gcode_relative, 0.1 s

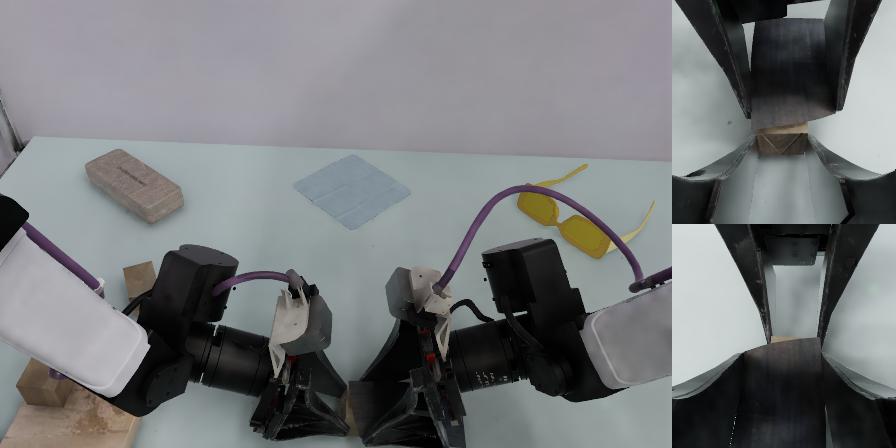R 280 -20 44, -10 94 -32, 99 8 -7, 61. L 288 13 26, 0 -95 -32, -100 -1 1, 38. Camera -34 7 565, 75 3 -67, 5 -100 1

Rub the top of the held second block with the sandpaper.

T1 G91 G1 X0.0 Y-5.5 Z-1.2 A-0.2 B0.4 C-0.7 S42.9
T2 G91 G1 X0.0 Y0.0 Z0.0 A0.0 B0.0 C0.0 S0.0
